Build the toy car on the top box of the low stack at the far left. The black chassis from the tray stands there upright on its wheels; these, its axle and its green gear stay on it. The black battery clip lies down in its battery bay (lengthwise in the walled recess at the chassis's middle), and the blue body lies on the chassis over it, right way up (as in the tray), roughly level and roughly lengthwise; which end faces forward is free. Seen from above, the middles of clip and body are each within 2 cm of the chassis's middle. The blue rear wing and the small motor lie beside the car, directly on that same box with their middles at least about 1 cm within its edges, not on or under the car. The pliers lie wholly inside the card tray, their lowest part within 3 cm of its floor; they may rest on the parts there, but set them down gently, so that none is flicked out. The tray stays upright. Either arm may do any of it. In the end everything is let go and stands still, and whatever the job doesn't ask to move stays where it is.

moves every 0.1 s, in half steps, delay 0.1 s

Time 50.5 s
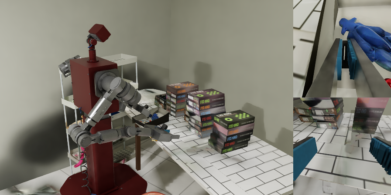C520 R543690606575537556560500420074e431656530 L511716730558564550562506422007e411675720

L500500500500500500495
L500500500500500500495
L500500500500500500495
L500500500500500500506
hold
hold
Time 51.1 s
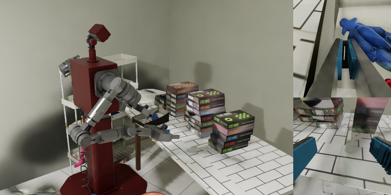C520 R543690606575537556560500420074e431656530 L511716730558564550562506422007e412675721

hold
L506474505e511492505
L519418511e535476513
L525382510e551462515
L516406504e542468510
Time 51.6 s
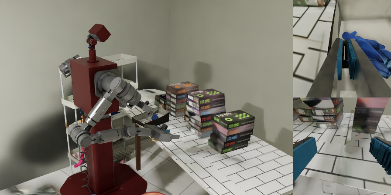C520 R543690606575537556560500420074e431656530 L514702732557564551562507422007e415672722

L506458502e519486504
L500492500
hold
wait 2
L505498504e503498500
L512494514e506496499
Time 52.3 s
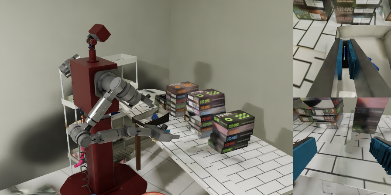C520 R543690606575537556560500420074e431656530 L515697732558564551562506422007e420668723

L522492531502500501500e510494500
L533486546504500501500e514488501
L540482558e517486500
L544480569504500501500e522482501
L546480583503500502500e524478500
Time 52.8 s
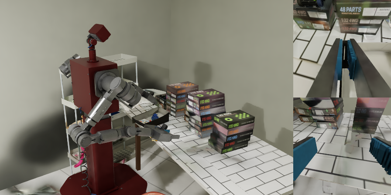C520 R543690606575537556560500420074e431656530 L524694746557563553562510422007e424665723

L545480592503502502500e527476500
L545480594e528472503
L540484598502502501500e530468502
L533488598502504501500e530466502
L531490594500504500500e530464502
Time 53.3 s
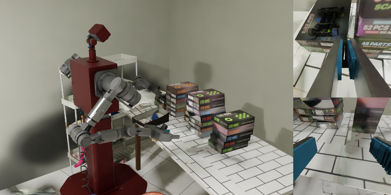C520 R543690606575537556560500420074e431656530 L536689774558563552558514420007e432657724

L527496586500504500500e530462502
L524498576500506497500e528462503
L522502565498508496500e526464504
L520504554496508495500e525462506
L518506543496508495500e521464505
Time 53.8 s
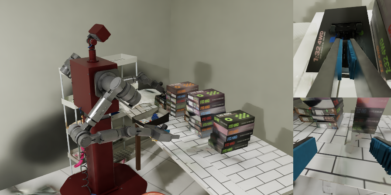C520 R543690606575537556560500420074e431656530 L542690792563562547551512415007e439647725

L519508528497508493500e519466504
L520504517499506492500e516470502
L519504511499506492500e515470503
L519502504500506493500e512472504
L517502500497504493500e509478504
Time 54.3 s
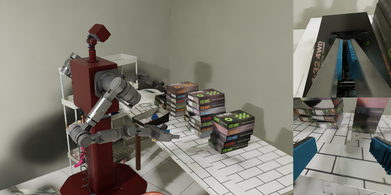C520 R543690606575537556560500420074e431656530 L547691795569558542547508412007e443640726

L514498498499504494500e506482505
L510496500499502494500e504488501
L507500497e503492502
Le502498501
hold
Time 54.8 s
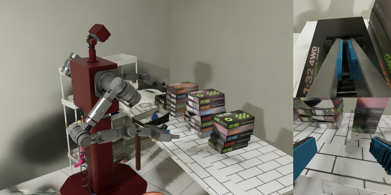C520 R543690606575537556560500420074e431656530 L550691795572556540545506411007e444637727

hold
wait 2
L500512500500502500500e498500506
L501534498500504500500e496498519
L502536497e496496522
L502514501e499498512
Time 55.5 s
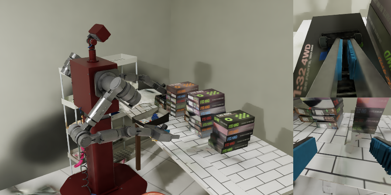C520 R543690606575537556560500420074e431656530 L551696793573556539543505410007e444636728

hold
hold
hold
hold
L500498500500502500514
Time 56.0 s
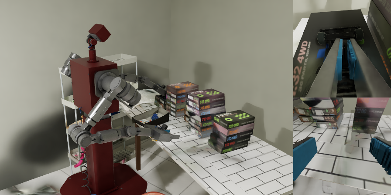C520 R543690606575537556560500420074e431656530 L551697793573556538543506410011e444636729

hold
L500500500500500500495
L500500500500500500493
hold
hold
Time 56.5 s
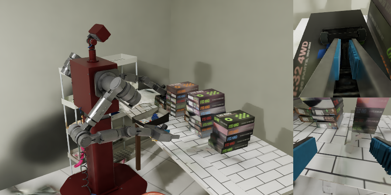C520 R543690606575537556560500420074e431656530 L551697793573556538543506410011e444636729

hold
hold
L499484502e502500494
L500456503e505498479
L500452500e505498479
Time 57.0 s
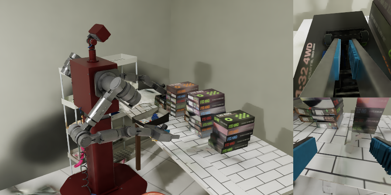C520 R543690606575537556560500420074e431656530 L550692795573556539543506410011e444636728

L501478496e502500487
L501496498
hold
hold
hold
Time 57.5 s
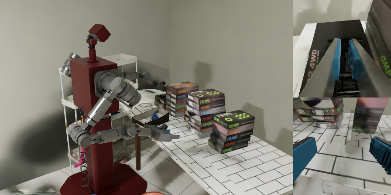C520 R543690606575537556560500420074e431656530 L550689794573556539543506410011e445636726

hold
L498500499e500502497
L494500501499498502500e497506498
L490502503499498504500e496512499
L486502502501496506500e492518497
L483502500500494507500e491524496
L479504495500494507500e489528495
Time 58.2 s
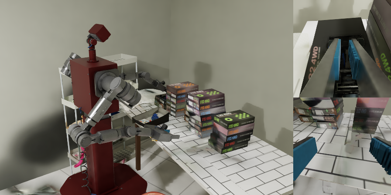C520 R543690606575537556560500420074e431656530 L548689794570559540545507411011e443640726

L478502489500494507500e486532492
L478502479500494510500e484534496
L478498469501492508500e479538495
L476500458501492506500e476540492
L478500445501494506500e475540494
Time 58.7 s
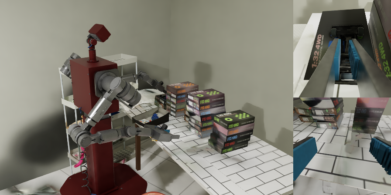C520 R543690606575537556560500420074e431656530 L542689788562564545552510415011e438649724

L476502434501494506500e474538496
L472504423499492504500e472538495
L469508413500494503500e469538495
L467514402500496503500e468538497
L460520398498496503500e468534497
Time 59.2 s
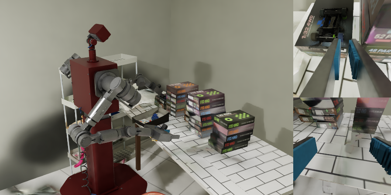C520 R543690606575537556560500420074e431656530 L533691766556566549558511419011e431659723

L456520397497498500500e468534497
L450524398497498500500e466534495
L446526404497498500500e470528498
L447524410496500499500e471526499
L447524423494500501500e474522499
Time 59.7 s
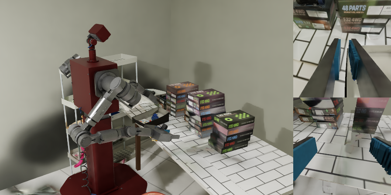C520 R543690606575537556560500420074e431656530 L520697741555568549561508421011e423667723

L452520436e480516498
L461516448497500500500e483514500
L469512461e486510499
L482506477497502500500e491506499
L494502491e496504499
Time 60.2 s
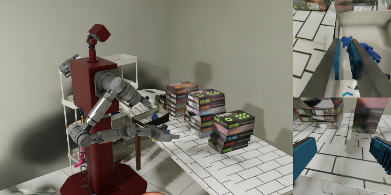C520 R543690606575537556560500420074e431656530 L511700728555569547560506421011e419670722

L498502496
hold
hold
hold
hold
L500498500500500500489
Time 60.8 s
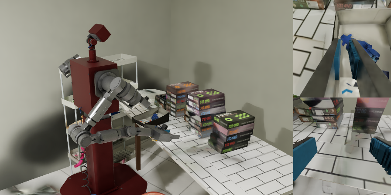C520 R543690606575537556560500420074e431656530 L510701728555569547561506421005e418671722

L500496500500500500489
Le494506484
Le494506484
hold
hold
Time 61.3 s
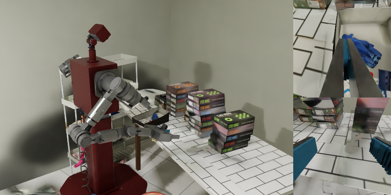C520 R543690606575537556560500420074e431656530 L510701729554570547561506421000e417672721

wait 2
L508518506e497502500
L519556521e489506505
L521582532e484510508
L513570527e487508508
L506528509e495504504
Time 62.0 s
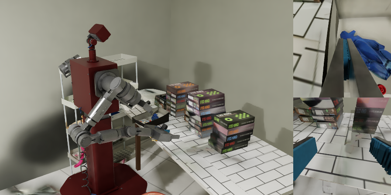C520 R543690606575537556560500420074e431656530 L514714733554570547560506420000e416672721

L500504503
hold
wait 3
L517500497498498499500e514492495
L553498491496494495500e541472485
L574494487496492492500e558456478
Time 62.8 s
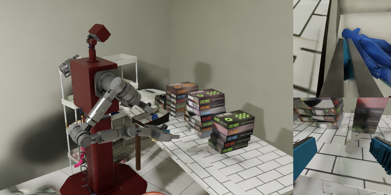C520 R543690606575537556560500420074e431656530 L519715733554569547562504422000e418671721

L557494489497494493500e546462481
L524496495e519484491
L507496497
hold
hold
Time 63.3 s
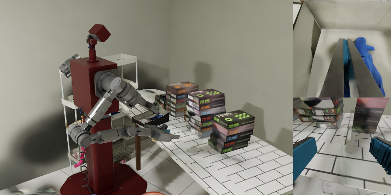C520 R543690606575537556560500420074e431656530 L526714732555568548565501424000e425665718

hold
L497474483502500497500e502498501
L488426455508500489500e503494502
L486420451509500487500e504494501
L494462474505500494500e503496500
L499494494
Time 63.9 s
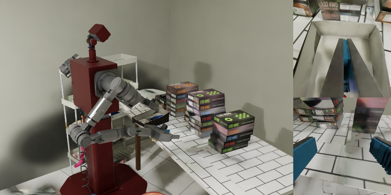C520 R543690606575537556560500420074e431656530 L525701723560562550564500423000e426664718

hold
hold
hold
L500500500500500500540
L500498500500500500540
L500498500500500500540
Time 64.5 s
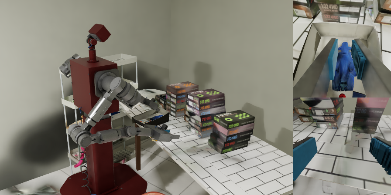C520 R543690606575537556560500420074e431656530 L525701724560562551565500424047e426664718

L500500500500500500530e494508491
L500500500500500500515e493508493
hold
hold
hold
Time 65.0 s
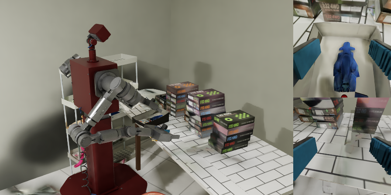C520 R543690606575537556560500420074e431656530 L525702724560562551565501424069e425665717

hold
L499528494500504500500e489510502
L493584483502512501500e471526506
L488596476502514501500e468526507
L491550489500506500500e485514504
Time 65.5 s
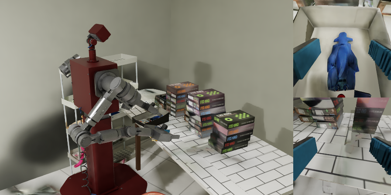C520 R543690606575537556560500420074e431656530 L523715721563562547560501420069e423667717

L498510499
hold
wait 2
L500500500500500500495
L500500500500500500495
L500500500500500500495
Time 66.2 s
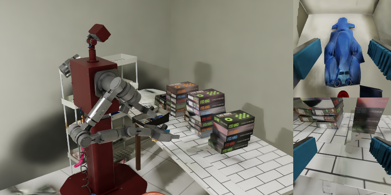C520 R543690606575537556560500420074e431656530 L523716721563562547560500420065e421669718

L500500500500500500495
L500500500500500500495
L500500500500500500495
L499500502500500500495
L500500500500500500495
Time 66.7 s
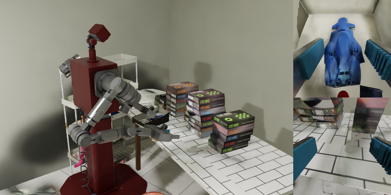C520 R543690606575537556560500420074e431656530 L523716721563562547560500420055e421669718

L500500500500500500495
L500498500500500500495
L500500500500500500495
L500500500500500500495
L499500502500500500508
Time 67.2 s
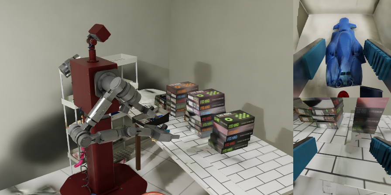C520 R543690606575537556560500420074e431656530 L523716721563562547560500420053e421669718

hold
hold
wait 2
L500492503e500500503
L497468510e500500507
L490442520e499500514
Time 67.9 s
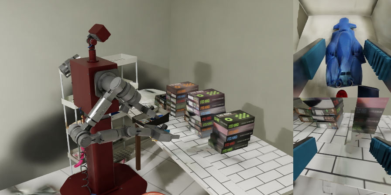C520 R543690606575537556560500420074e431656530 L523711722563562547559500419053e420669720

L485424531500498500500e498500520
L479412536e499498522
L470410538e498498523
L468420534e496498522
L473440527e497498518
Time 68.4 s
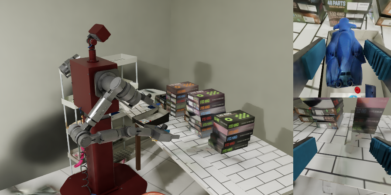C520 R543690606575537556560500420074e431656530 L516689731563562547560500420053e420669724

L483464517e497500510
L494486505e498500506
hold
hold
hold
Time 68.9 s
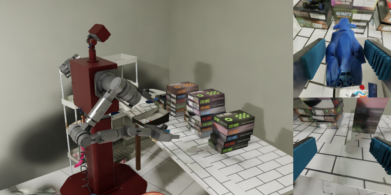C520 R543690606575537556560500420074e431656530 L515685732563562547560500420053e421668726

hold
L504500505e499500504
L512496518e504496505
L520490537503500502500e509492501
L530484554508498503500e514488501
L539480570506496502500e522482501
L541480584505496504500e524478500
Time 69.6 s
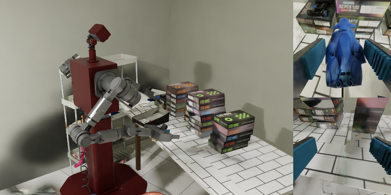C520 R543690606575537556560500420074e431656530 L522682747560561551561506421053e424665727

L540478595505498506500e529474501
L538480601505498506500e530470502
L536482605503498507500e532466503
L530488605500498507500e533462502
L524494604498500506500e532462503
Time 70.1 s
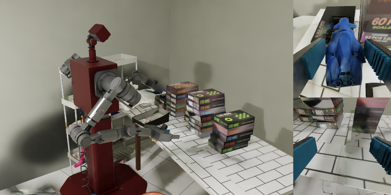C520 R543690606575537556560500420074e431656530 L531678775555564554561513422053e432656728

L522500597496502505500e530460502
L520506586495504504500e530458502
L517510572493506503500e528458503
L516516556492508501500e526458504
L517518542491510499500e522460504
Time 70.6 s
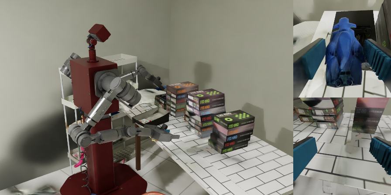C520 R543690606575537556560500420074e431656530 L535681794556568548556512418053e439646728

L519520526491510496500e520462502
L523516512492510494500e518462503
L523514502494512495500e516462504
L524512495494510495500e514466505
L521508491492508494500e509472504
